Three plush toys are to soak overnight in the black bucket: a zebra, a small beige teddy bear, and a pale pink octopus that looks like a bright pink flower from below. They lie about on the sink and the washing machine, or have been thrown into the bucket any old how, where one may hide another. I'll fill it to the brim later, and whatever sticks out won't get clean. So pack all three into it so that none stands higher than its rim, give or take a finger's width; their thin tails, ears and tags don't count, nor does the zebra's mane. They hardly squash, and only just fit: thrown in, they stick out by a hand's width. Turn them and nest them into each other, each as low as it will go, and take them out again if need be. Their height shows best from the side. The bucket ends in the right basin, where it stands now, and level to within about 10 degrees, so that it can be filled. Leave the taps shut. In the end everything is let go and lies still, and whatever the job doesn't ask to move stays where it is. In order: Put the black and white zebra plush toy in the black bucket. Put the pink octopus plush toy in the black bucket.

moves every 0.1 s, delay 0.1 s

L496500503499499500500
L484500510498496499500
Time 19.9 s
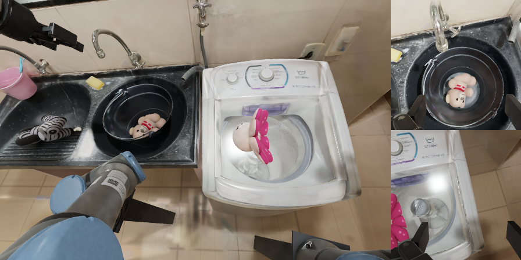C560 R611577311511589543597500475087 L400574364510588547597501477087

L466499520496491497500
L445500529493487495500
L426503535491483493500
L407509538489480492500
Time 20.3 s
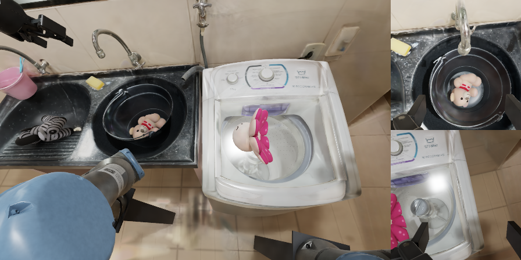C560 R611577311511589543597500475087 L386574372509590543599496489087

L391516536489476491500
L376525531488475489500
L364534521488473488500
L355544510487473487500
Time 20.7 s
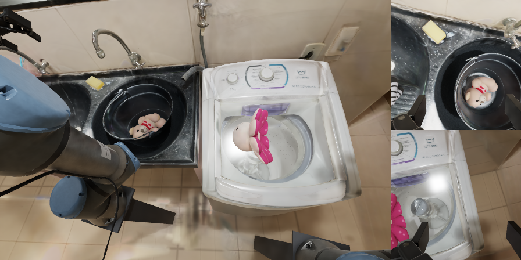C560 R611577311511589543597500475087 L346580384509594532597484520087

L353554495488472487500
L406537493492482491500
L409542483493482491500
L403551474492481490500
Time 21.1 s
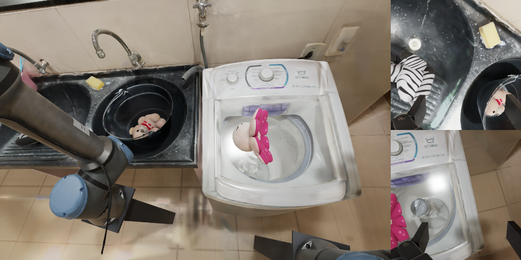C560 R611577311511589543597500475087 L301596384515596523583476550087

L413546475494484492500
L425547470494485492500
L425550463495485492500
L407567449493480489500
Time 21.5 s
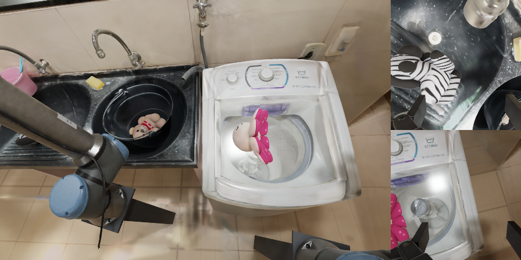C560 R611577311511589543597500475087 L271613374521596519569472567087

L428558454495484491500
L449545463496488493500
L469528476498493496500
L487512489499497498500
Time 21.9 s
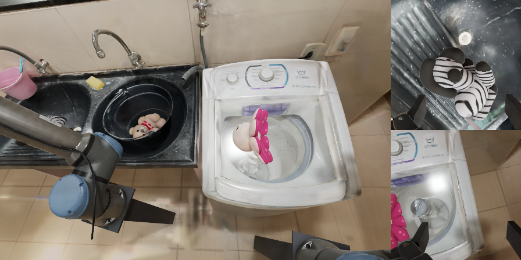C560 R611577311511589543597500475087 L246633359527595517551470581087

L496504497
hold
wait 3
L512522515500500494500
L543569546501501479500
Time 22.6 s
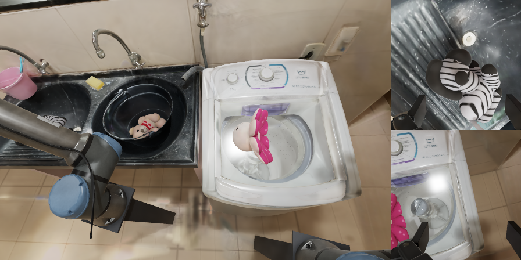C560 R611577311511589543597500475087 L244635357529594517549470582087

L575607572501501466500
L559579553501501474500
L543551534499500483500
L517519512500500494500
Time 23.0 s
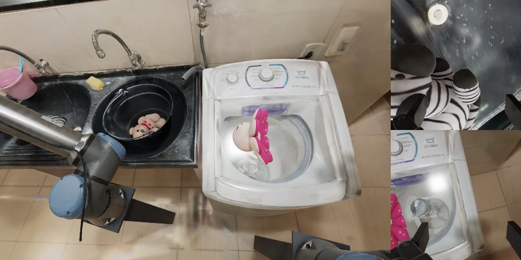C560 R611577311511589543597500475087 L264664376556581518538456581087

L513514509500500495500
hold
hold
hold
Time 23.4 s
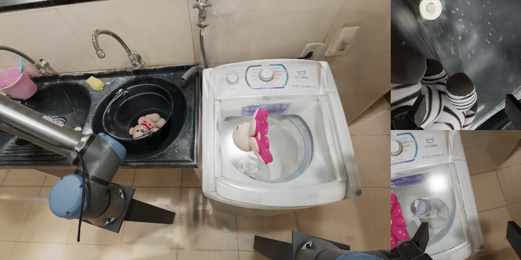C560 R611577311511589543597500475087 L268668379561578518536454581087

hold
L503504502499500500473
L506508503499501500473
L509511503499501500475
